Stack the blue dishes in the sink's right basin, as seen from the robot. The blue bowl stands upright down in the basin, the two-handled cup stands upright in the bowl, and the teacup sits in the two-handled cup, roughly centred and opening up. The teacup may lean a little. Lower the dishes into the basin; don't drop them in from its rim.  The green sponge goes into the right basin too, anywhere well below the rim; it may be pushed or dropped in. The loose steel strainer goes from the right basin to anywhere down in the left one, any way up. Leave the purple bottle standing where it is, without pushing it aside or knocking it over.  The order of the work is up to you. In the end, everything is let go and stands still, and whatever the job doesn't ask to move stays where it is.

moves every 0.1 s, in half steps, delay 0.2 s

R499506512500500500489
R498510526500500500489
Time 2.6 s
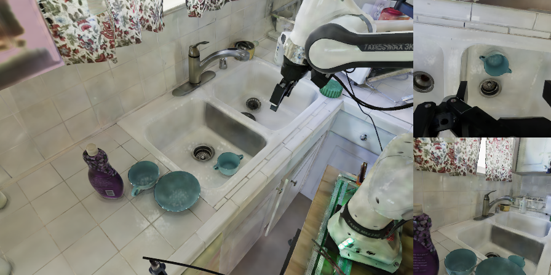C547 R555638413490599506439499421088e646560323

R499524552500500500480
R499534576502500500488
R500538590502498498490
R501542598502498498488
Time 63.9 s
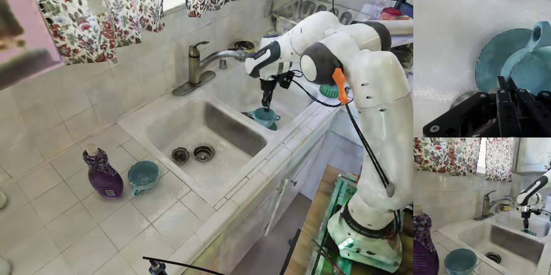C547 R571713492509598483459488410004e584586401

R498494496
R500494496
R501496494
R501496494
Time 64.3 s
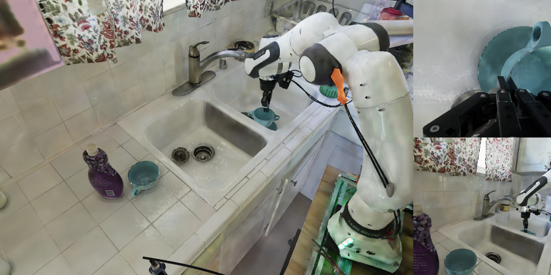C547 R570713492509598484459489409004e584587402

R501496494
R501496494
R501496494
R501496494
R501496494
R501496494
R501496494
R501498494
R500498496
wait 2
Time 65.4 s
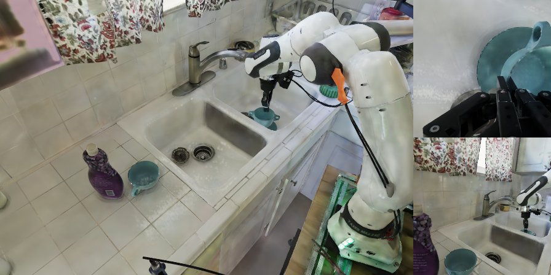C547 R570713492509598484459489410004e584587402

hold
R500520498502500500497
R500540500504500500497
R500556502506500499497
R499562506508500499497
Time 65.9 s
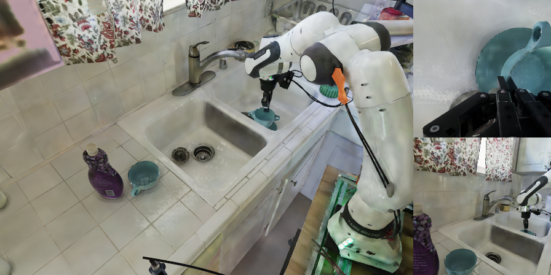C547 R570714491509598483459488410004e584587402

R497562510508500499497
R497546514508500499497
R498540516506500499497
R498534516506502499497
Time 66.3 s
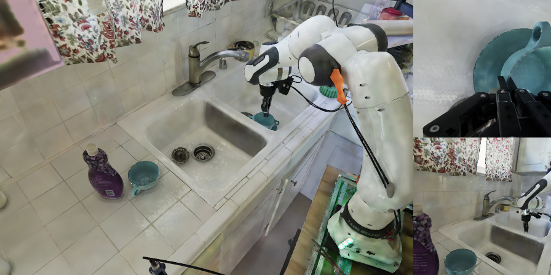C547 R571720490509598485459490409004e583588402

R498534516
R498536516
R498538516
R498538516
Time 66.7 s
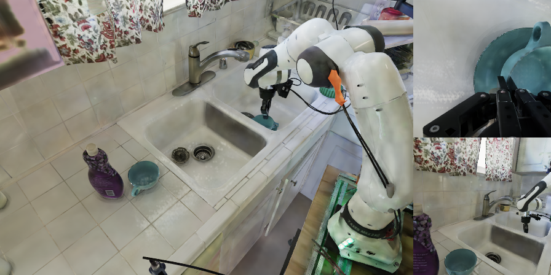C547 R571723490509598485459490409004e583589403

R498534518
R498528518
R498522520
R498518520
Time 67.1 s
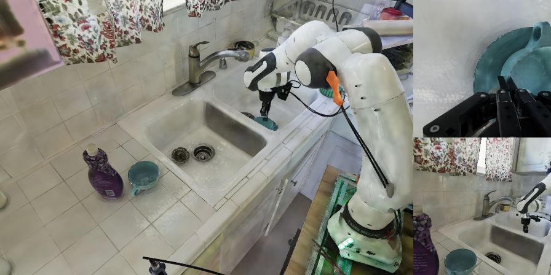C547 R571726489509598485459491409004e582591404

R496516520
R498516520
R498516518
R497514514
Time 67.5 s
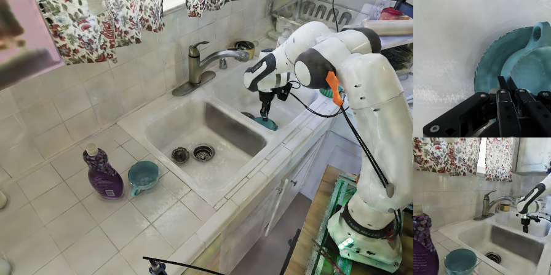C547 R571727490509599486459491409004e582591404

R499508510
R499504506
hold
hold
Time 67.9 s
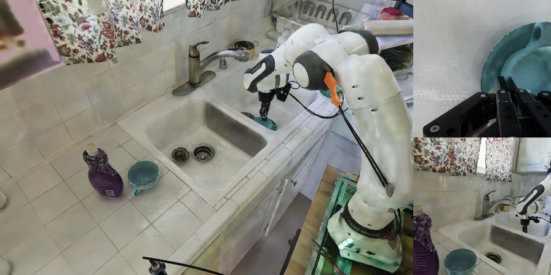C547 R570728492509599487459492409004e582593405

hold
hold
R500502498500500500526
R500502498500500500526
R500502498500500500523
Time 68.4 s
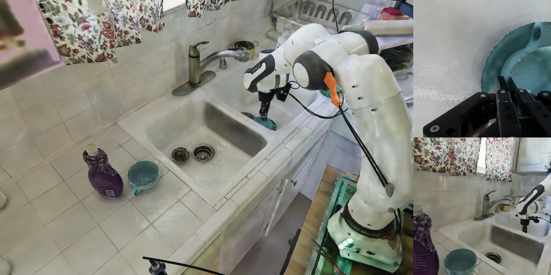C547 R570728492509599488458492409006e582593405

R502498500500498500514
R502494502502498500505
R502494502
R502494500
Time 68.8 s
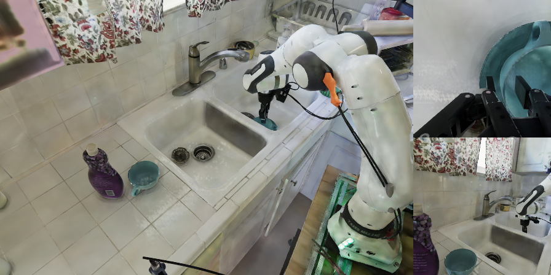C547 R570729492509599487458492409030e582594405

R502494498
R502494496
R504494496
R504494496
R504494496
R502470498
R502446498
R501408490498500500500
